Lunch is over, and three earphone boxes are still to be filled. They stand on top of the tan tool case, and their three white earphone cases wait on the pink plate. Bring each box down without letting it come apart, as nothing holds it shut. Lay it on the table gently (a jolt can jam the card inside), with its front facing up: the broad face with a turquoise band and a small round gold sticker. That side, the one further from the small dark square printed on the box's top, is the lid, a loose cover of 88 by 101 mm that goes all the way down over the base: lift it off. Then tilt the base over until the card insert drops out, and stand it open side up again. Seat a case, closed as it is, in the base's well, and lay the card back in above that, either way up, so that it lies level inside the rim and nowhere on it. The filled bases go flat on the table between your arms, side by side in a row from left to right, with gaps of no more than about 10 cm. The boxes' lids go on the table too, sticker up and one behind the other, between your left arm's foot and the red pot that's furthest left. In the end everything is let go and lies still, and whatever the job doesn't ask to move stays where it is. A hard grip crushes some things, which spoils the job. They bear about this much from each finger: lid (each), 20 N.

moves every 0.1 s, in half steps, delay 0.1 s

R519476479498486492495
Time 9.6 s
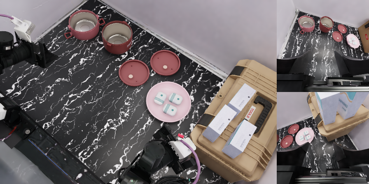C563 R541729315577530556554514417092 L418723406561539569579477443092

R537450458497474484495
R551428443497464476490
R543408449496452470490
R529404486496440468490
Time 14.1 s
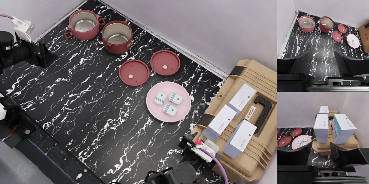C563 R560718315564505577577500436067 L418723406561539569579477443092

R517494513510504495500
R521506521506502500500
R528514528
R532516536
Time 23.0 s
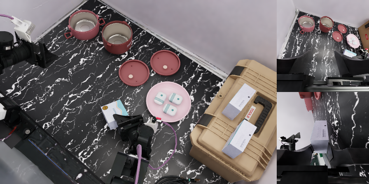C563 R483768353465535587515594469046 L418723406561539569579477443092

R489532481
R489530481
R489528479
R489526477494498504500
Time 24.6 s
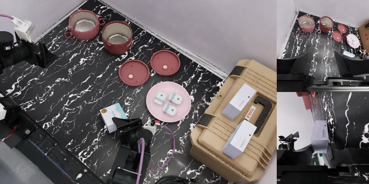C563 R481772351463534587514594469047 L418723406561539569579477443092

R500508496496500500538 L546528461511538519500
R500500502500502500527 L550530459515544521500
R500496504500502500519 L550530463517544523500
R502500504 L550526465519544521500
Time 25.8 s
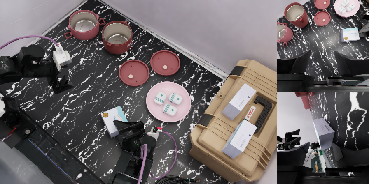C563 R484772344463535586512594467086 L438739387576557530531509405092

R516494465 L558504458521550511500
R516486463 L560500460519550511500
R518480461502498496506 L562494460519550509500
R516474463504496496506 L563494458519550509500
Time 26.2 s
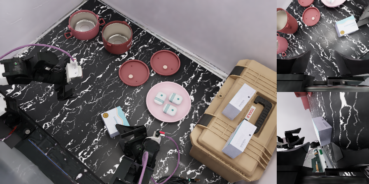C563 R486771339464536586512593466087 L445745380574565516506517402092

R521464459501494482505 L561498454517550509500
R527454454498490470500 L559502454517550509500
R535444452495488458500 L557504454517550511500
R539438455493488452500 L555506454515552513500
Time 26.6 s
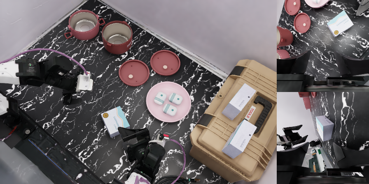C563 R490765334467537587520593468092 L453749374570571504482524405092

R537450452487488453500 L555506452515552513500
R533460444481488455500 L551510451513552515500
R534462442481490455500 L545514449513552517500
R538456441483490451500 L543516449513552519500
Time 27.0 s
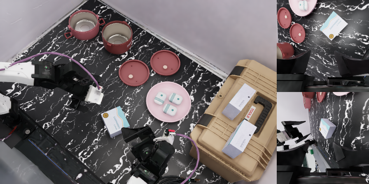C563 R496753329472544585543585470092 L462752368564577494458528413092

R541450443487490449500 L541518449513552521500
R541446443487490447500 L541520449511552521500
R543444445489490447500 L537520450511550521500
R541446447489490449500 L531520452509548521500
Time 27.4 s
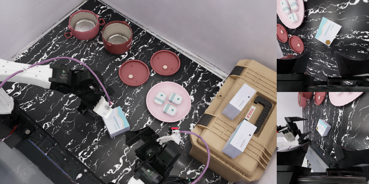C563 R502744323481554582562571468092 L470756361553584487437528428092

R531462458492492460500 L518512463507538516500
R518480469492494474500 L514512465507536516500
R509494479495498484500 L512514467505534516500
R507494488497500490500 L516514467505534518500
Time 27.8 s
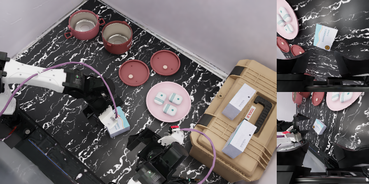C563 R506739318486559579574559469092 L476760357543588483423527442092

R512488495501500490500 L510510471503528514500
R512486497501502492500 L502508474501524514500
R512486499503502492500 L498504476501522512500
R512486499503502492500 L502504476501520512500
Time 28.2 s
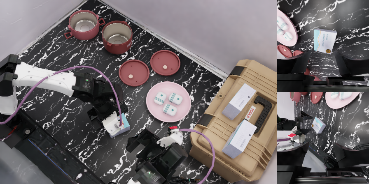C563 R506740317486561578575558468092 L479763354536591482416524452092

R508488501504500494500 L500506476501520512500
R506492502 L498506476499518512500
R502496502 L499506478499518512500
L499504480499516510500
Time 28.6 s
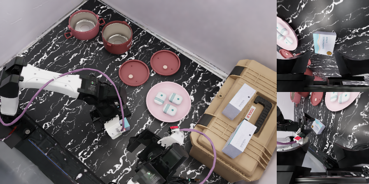C563 R507738317489560579577556469092 L481764352532593481412522459092

L497500482499512508500
L491498485497510508500
L489496487496508506500
L491494487496506504500
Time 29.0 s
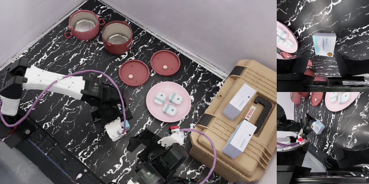C563 R507738317489560579577556469092 L482765351529594481410521463092

L491496487496504504500
L491496487496504504500
L491496489496504504500
L496496492
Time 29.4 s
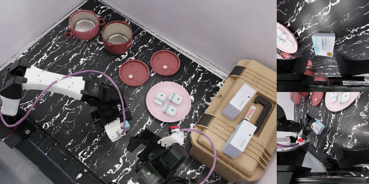C563 R507738317489560579577556469092 L481765351528594481409520464092

L496498496
hold
hold
hold
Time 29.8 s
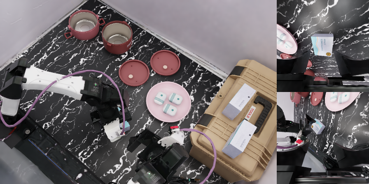C563 R507738317489560579577556469092 L481764350527594479408518465092

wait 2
R500500500504476470500 L496502502500496500500
R500500500510452439500 L492504502500492500500
R498498500515430413500 L488506503500488500500
R498496500518420397500 L484506503500484500500
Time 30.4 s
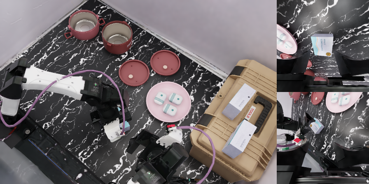C563 R508739317488560579586546478092 L480764350526594479408518464092

R502496500515438419500 L486516505500486498500
R506496498509462445500 L494518504502488496500
R508502498502482470500 L502520504502492494500
R504502498501492484500 L508520505501492492500
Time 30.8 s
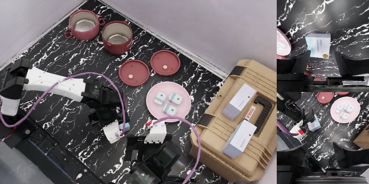C563 R507738317486559580599514507092 L478769350524595479409514461092

R502502498499494490500 L512514507501494492500
R500502498500496494500 L515512509501494492500
L519506513504494494500
L521506517504494496500
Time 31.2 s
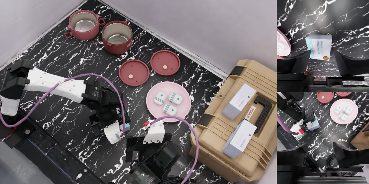C563 R508738317486559579599509510092 L479771349526594479410516461092

L521508517502494500500
L523506519500494502500
L519502517497496508500
L509506517493496516500
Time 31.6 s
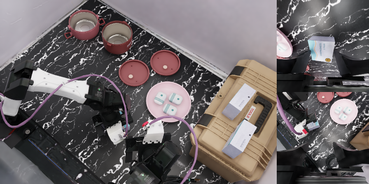C563 R508738317486559579599508511092 L482772349526594479410516461092

L501512516491496523500
L497516514490496525500
L493520512491496523500
L491522511493498518500
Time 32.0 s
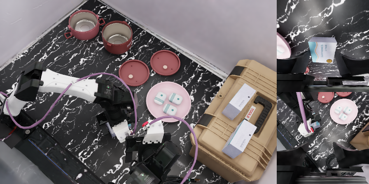C563 R508738317486559579599509511092 L484774350518595475409506459092

L487516511495498512500
L489508509497498508500
L491500509
L495498510
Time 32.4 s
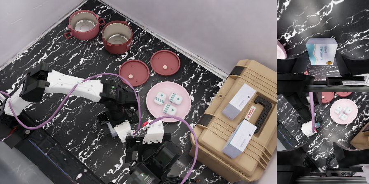C563 R508738317486559579599509511092 L484777350512596473409500459092

L497498510498498502495
L497498510500498502495
L497498510500498502490
L496500506500498502490
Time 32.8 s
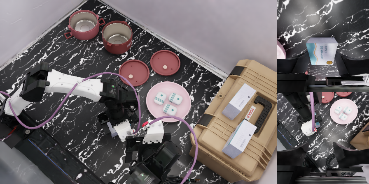C563 R508738317486559579599509511092 L483776351512595473409500459088

L498500504500498500495
L498500502500498500495
L500478502500500500495
L500456500500500500505
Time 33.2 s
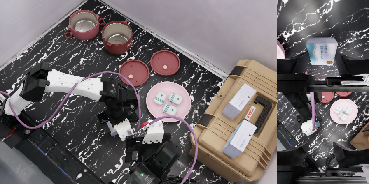C563 R508738317486559579599509511092 L483776351512595473409499458088

L500434500
L498426500
L494418500
L490410499
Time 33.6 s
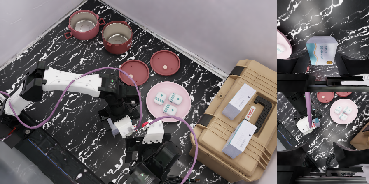C563 R508738317486559579599509511092 L484767352513595473409500458088

L488430499
L467456522500494506500
L445480546501490510500
L438484562501486510500
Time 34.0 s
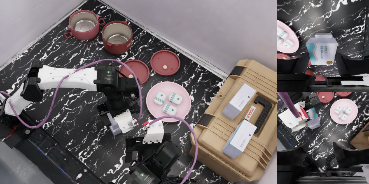C563 R508738317486559579599509511092 L484757353514595473410501457088

L436472572500484502500
L442462572501486492500
L444466568501488490500
L450476567501488490500
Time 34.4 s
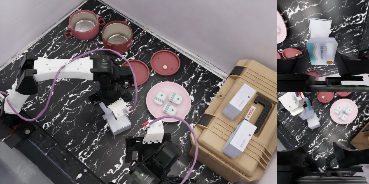C563 R508738317486559579599509511092 L474757365509596474415494448088

L456484569501488488500
L456490567501490490500
L456488567503490490500
L458484569503490488500
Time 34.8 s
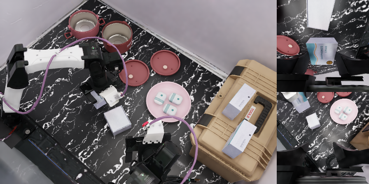C563 R508738317486559579599509511092 L465757377511596474420494441088

L456486567503490488500
L454488569503490488500
L452488569503490490500
L463488554503494490500
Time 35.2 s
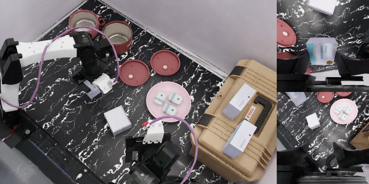C563 R508738317486559579599509511092 L457757389514596476425495434088

L463490554503494490500
L459490555503494492500
R487514523504496502500 L452492563503492492500
R475528544508490505500 L448490569503490492500
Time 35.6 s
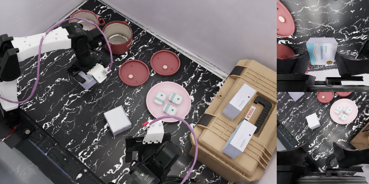C563 R508738317486559579599509511092 L451757400517596477429496429088

R468540562510486507500 L448492567503490492500
R473540574514488507500 L450492563504490494500
R481532583518490505500 L448492561504492494500
R481530585522490505500 L448494559502492496500
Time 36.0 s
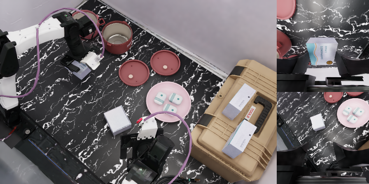C563 R501746323475557578597515519092 L442758413521596480436498423088

R481526587524490502500 L448494561502492496500
R482524589526490502500 L448496563500492498500
R480522589526488504500 L454496565500492498500
R478520590528488504500 L454502567500490498500
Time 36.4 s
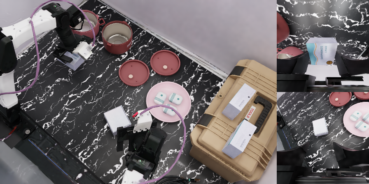C563 R496754334467552579594519527092 L433757424523596483442500418088

R477516584528488504500 L456506559498492498500
R477508576528488502500 L461504549498494500500
R480500565526490502500 L470502540498496500500
R489490549522492501500 L485500521
